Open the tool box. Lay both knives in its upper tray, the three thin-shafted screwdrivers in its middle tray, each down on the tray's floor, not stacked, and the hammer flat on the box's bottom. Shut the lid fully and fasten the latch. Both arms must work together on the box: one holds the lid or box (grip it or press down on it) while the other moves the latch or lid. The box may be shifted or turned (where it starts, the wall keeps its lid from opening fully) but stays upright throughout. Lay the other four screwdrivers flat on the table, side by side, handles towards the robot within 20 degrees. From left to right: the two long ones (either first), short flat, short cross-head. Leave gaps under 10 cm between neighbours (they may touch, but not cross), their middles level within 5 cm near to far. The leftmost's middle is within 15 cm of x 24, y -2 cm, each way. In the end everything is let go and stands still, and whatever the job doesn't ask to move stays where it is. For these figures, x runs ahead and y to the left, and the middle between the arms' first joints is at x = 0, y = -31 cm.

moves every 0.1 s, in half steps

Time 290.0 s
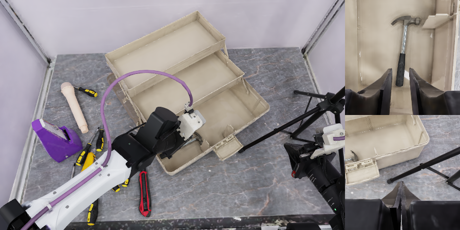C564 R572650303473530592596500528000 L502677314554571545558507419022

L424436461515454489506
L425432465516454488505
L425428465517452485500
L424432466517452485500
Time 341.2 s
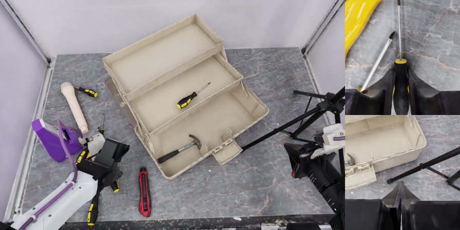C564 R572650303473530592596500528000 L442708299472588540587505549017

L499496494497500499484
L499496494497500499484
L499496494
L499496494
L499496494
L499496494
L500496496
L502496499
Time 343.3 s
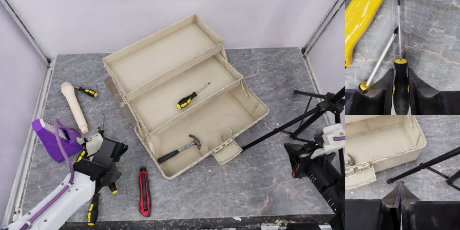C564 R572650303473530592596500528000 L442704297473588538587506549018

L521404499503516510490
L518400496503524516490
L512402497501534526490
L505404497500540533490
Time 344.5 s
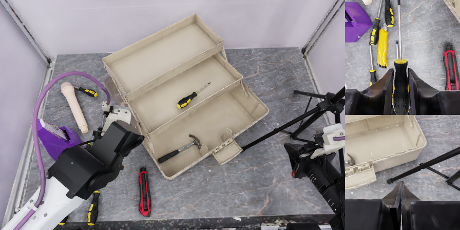C564 R572650303473530592596500528000 L454659302483577561595528491018

L532444544505550542490
L546464560504548540490
L539480554504536531490
L548484563508536527490
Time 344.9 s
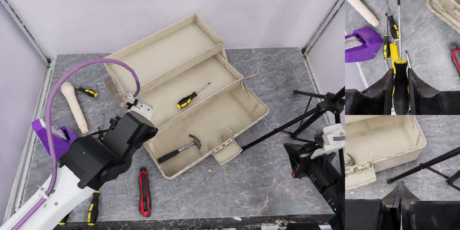C564 R572650303473530592596500528000 L460655307485576563585542469018

L556480571511536523490
L558476570514534520490
L568478576513536518490
L570480577514538520490
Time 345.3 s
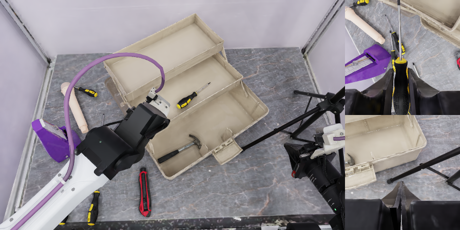C564 R572650303473530592596500528000 L467654315489574566574551456018

L565478571514534515490
L571482575513534514490
L574486576511534513490
L567486566511528508490
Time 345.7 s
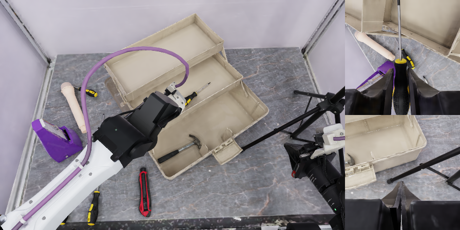C564 R572650303473530592596500528000 L474653324493571570562558447018

L571496570510524506490
L570504573509520505490
L560502560509514500490
L563508567509512500490
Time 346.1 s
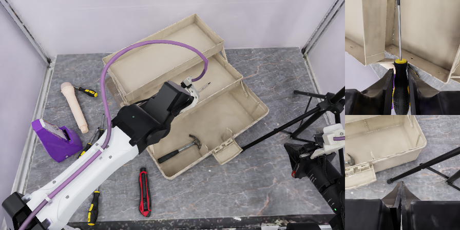C564 R572650303473530592596500528000 L481655332496571570554561442018

L563510567508510498490
L573508583508510498490
L578514589508512498490
L571524579506512499490
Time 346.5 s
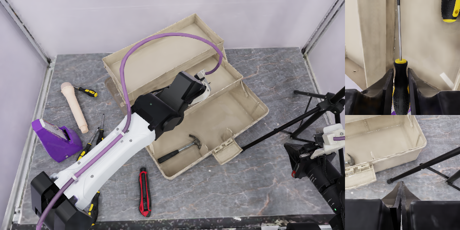C564 R572650303473530592596500528000 L490658342498570571550562440018

L561530573506510499490
L547538557507506497490
L538544546509504496490
L526550541508500494490
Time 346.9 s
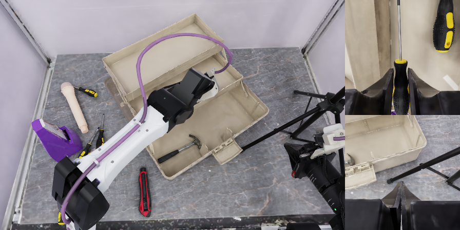C564 R572650303473530592596500528000 L497663348501570571547563438018

L518552538506500495490
L513552532
L504552531
L501544530
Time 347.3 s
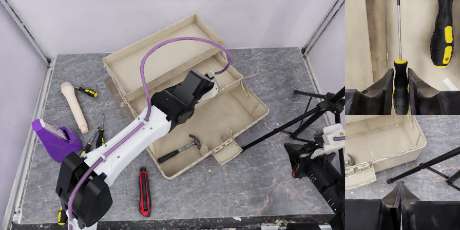C564 R572650303473530592596500528000 L497668351501569572547563438018

L499538531
L500536529
L501536526
L502538523
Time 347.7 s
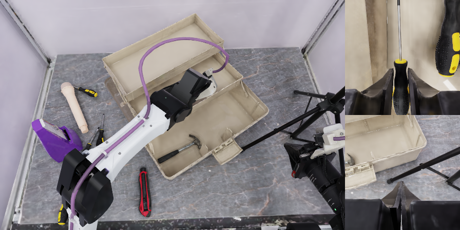C564 R572650303473530592596500528000 L497670354502569572548563439018

L500536524
L499534521
L500532518
L501532515
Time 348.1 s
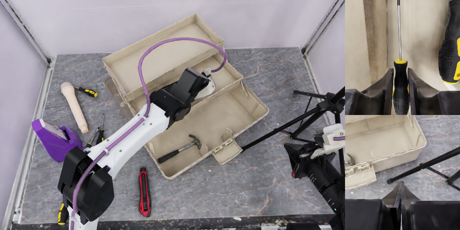C564 R572650303473530592596500528000 L496672355502569573548563439018

L502528514
L503528512
L503528510
L503526510
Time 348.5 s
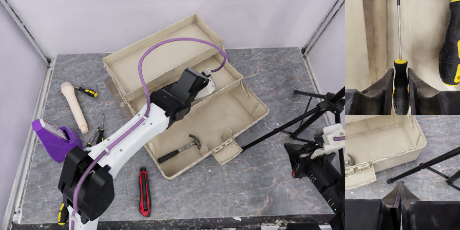C564 R572650303473530592596500528000 L496672356502569573548563439018

L503526510502498499514
L502522508502498499514
L501514506502498499513
L500504504
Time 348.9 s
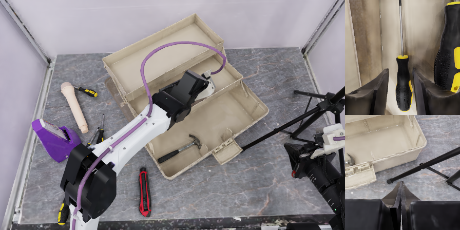C564 R572650303473530592596500528000 L497676357502569573548563439030

L499496503
hold
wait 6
L502490490
L505482482
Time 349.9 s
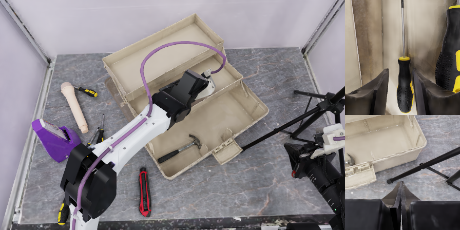C564 R572650303473530592596500528000 L497676357502568573548563440030

L506458466
L511432453
L497404444500496496500
L488376437502494490500
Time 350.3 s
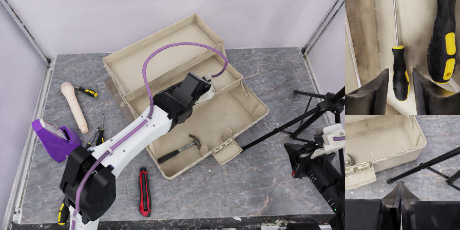C564 R572650303473530592596500528000 L496674352499571570546563437030

L469372435504488485500
L450382433504482480500
L443408427502478481500
L437434424498476481500
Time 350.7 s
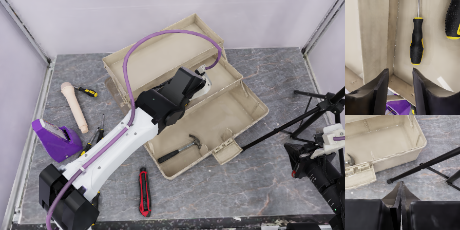C564 R572650303473530592596500528000 L490658344500569572555560442030

L433458419492476484500
L428468419490474485500
L443474441494478487500
L435480447494478487500
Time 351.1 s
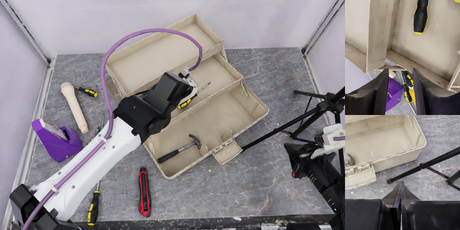C564 R572650303473530592596500528000 L481654335497572570564555446030

L428488450493476486500
L418494448492474484500
L413498453493474481500
L416504458494476478500
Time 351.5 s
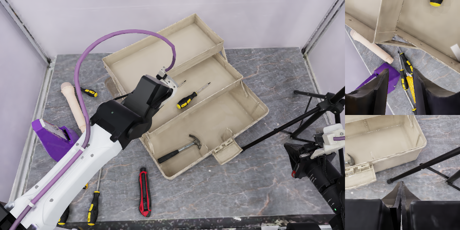C564 R572650303473530592596500528000 L468654330491574567572551454030

L417514462492478479500
L445512473493486481500
L449512478495486480505
L449514478497486479505
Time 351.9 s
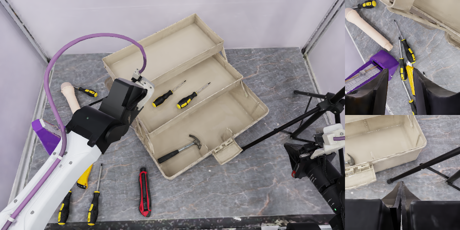C564 R572650303473530592596500528000 L456657326488577563579546460033

L433518476496482478500
L449508482499486480500
L455510488500486478500
L458518491500486478500
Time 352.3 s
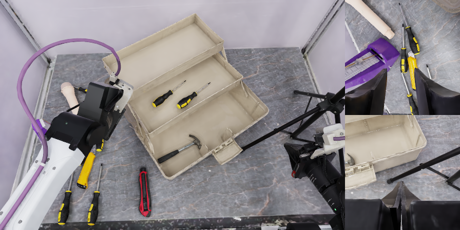C564 R572650303473530592596500528000 L444660323486579559586540467035

L452526492498484477500
L459542502497478475500
L477554513498476472500
L497546517501480475500
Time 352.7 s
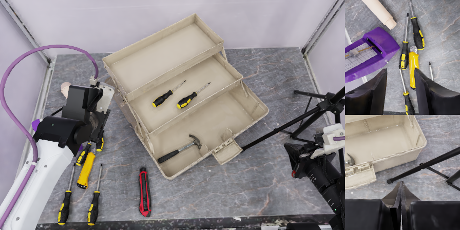C564 R572650303473530592596500528000 L435667322484583554592532478035

L506560526499478474500
L511566532499476474500
L511564532499476474500
L509562529498476477500
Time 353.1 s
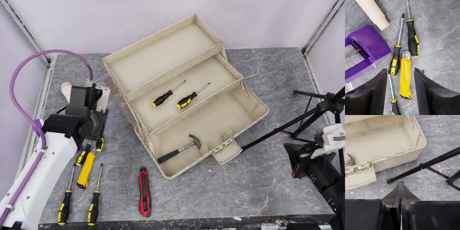C564 R572650303473530592596500528000 L433677325484586549596525487035

L510548526500478478500
L512538525501482479500
L510534522502484481500
L510528517501486484500
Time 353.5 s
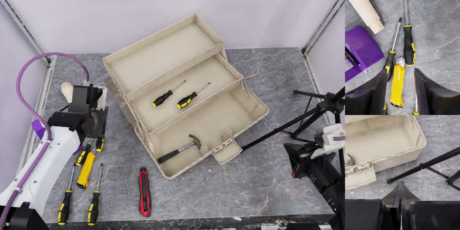C564 R572650303473530592596500528000 L433683328485587547598519496035

L511524513500490487500
L511520513500492487500
L511520510500492487500
L510522511498492487500
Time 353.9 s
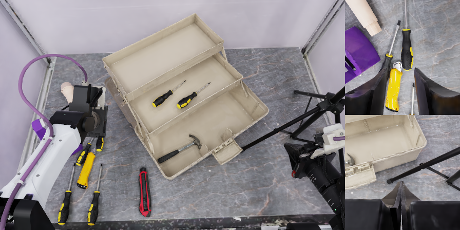C564 R572650303473530592596500528000 L433686330486587546599516500035

L511524508498492487500
L511518508499494489500
L512510506500496491500
L511504504500498491500
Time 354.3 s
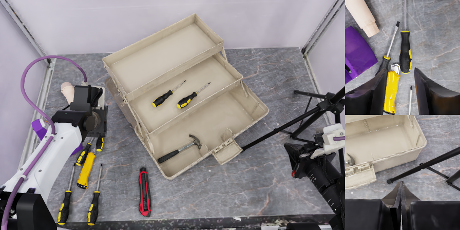C564 R572650303473530592596500528000 L433688330486588545599515503035

L511504504501498493500
L511504504501498493500
L511504504501498493500
L510504502499500494500
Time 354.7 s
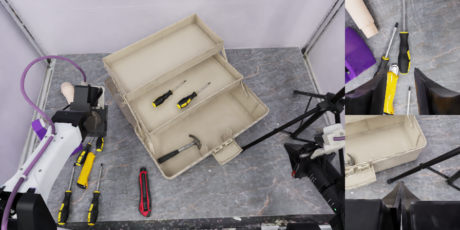C564 R572650303473530592596500528000 L433688331487588546599513504035

L507504501
L504502500
hold
hold
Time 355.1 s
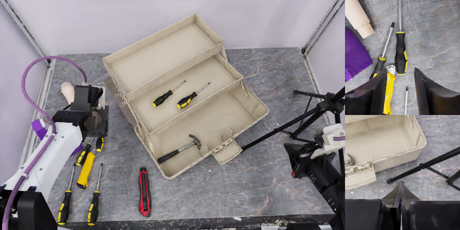C564 R572650303473530592596500528000 L434689331489588545599511503035

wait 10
L498508501
L497520504502500499500
L492546506504500498500
L491566509504502500500
L492570506
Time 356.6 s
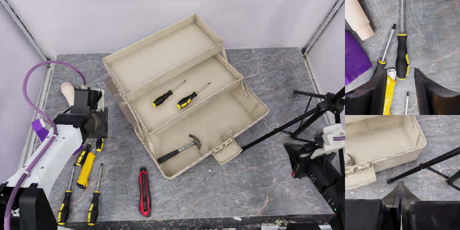C564 R572650303473530592596500528000 L433694330488588545599511505035

L494562512504504500500
L497546517508504498500
L495540518508504498500
L496536515504504500500
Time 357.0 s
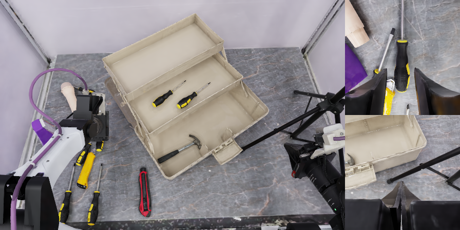C564 R572650303473530592596500528000 L432701332489588547599510506035

L499528512503506501500
L501526506503506501500
L500526504
L499528503
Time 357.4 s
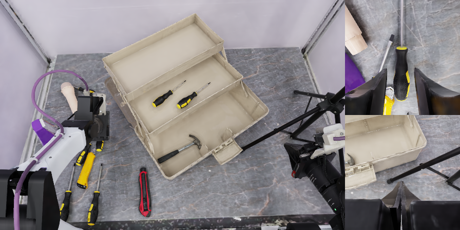C564 R572650303473530592596500528000 L432703333489587548599510505035

L499530503
L500526500
L499522498
L499520498
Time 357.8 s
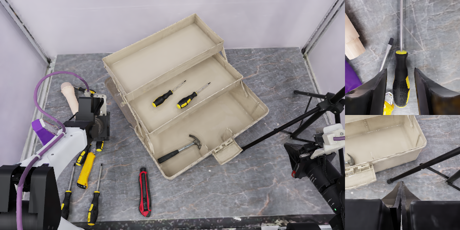C564 R572650303473530592596500528000 L431705334489587548599510505035

L498516496
L500516496
L501516493
L502514495
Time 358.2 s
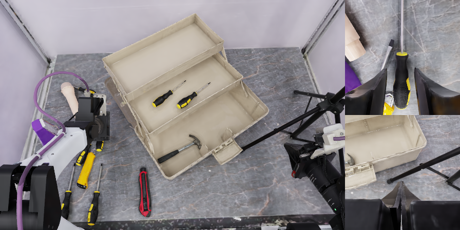C564 R572650303473530592596500528000 L431706334489587549599510505035

L501514493
L502512495
L501508497
L500502500500502500491
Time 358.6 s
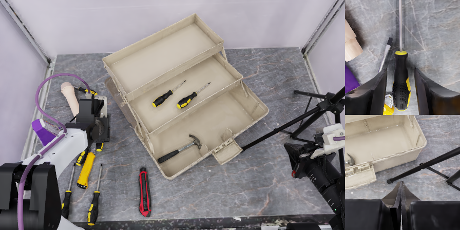C564 R572650303473530592596500528000 L431708333490587548599510503034

L501500502500500500491
L500500500500500500493
hold
hold
hold
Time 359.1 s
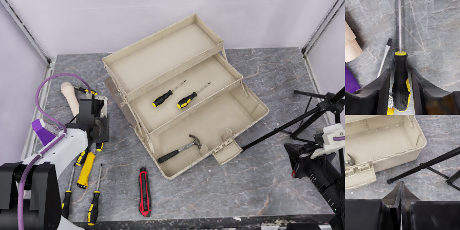C564 R572650303473530592596500528000 L431708334490587548599510503026

L500500500500498500474
L500500500500498500474
L500500500500500500481
L500498500500500500481
L500498500500500500481
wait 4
L502488499
L504480498
L505452493
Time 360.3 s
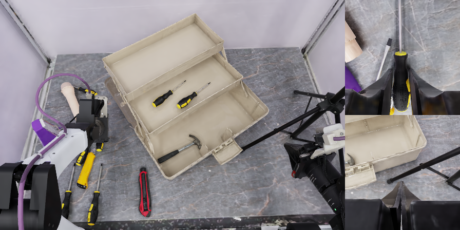C564 R572650303473530592596500528000 L431708333490587548599510503020

L510426489
L517392476500508500490
L522364472505512497490
L529348455505522496490
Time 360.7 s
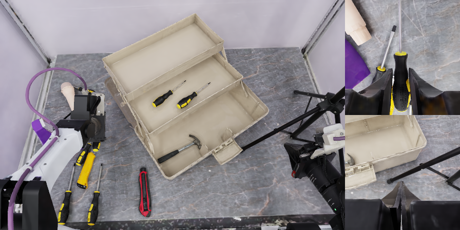C564 R572650303473530592596500528000 L432696330490588547599510502020

L533346435502530495490
L537352420497538495490
L537358411493540495490
L540362408491542495490
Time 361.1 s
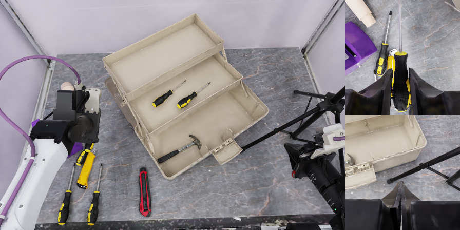C564 R572650303473530592596500528000 L435674321499586550599507489020

L541366405491544495490
L559384419490546494490
L574400432490548494490
L591434459490548494490
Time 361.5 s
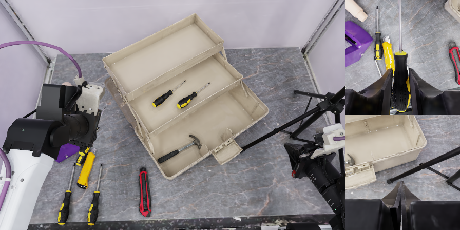C564 R572650303473530592596500528000 L443656313511586549595505469020

L599460479490544494490
L600482496490540494490
L572490501491528495490
L572484508497526495490
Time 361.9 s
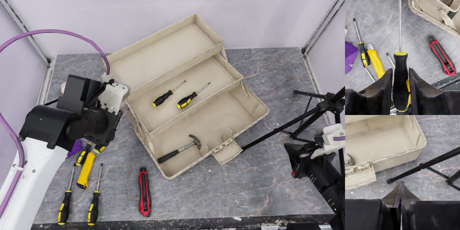C564 R572650303473530592596500528000 L456654312521589541588501453020

L577476512499526494490
L593470518501532493490
L579476513501526493490
L571484519501522493490
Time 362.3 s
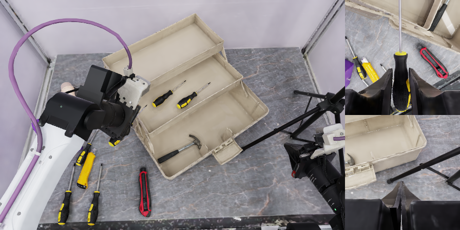C564 R572650303473530592596500528000 L467653315527589537582499443020

L570486526501520493490
L579482535503520492490
L582488547502518495490
L577496554502512495490
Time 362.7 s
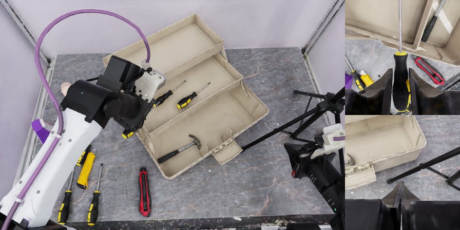C564 R572650303473530592596500528000 L477654322530589535578498437020

L566494555503508496490
L564496556503504496490
L567496557503504496490
L563494552
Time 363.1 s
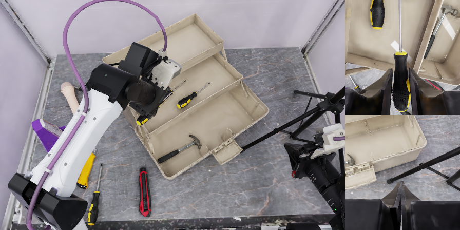C564 R572650303473530592596500528000 L486655332532588534576498435020

L558504552
L552514548
L535526536
L522538523
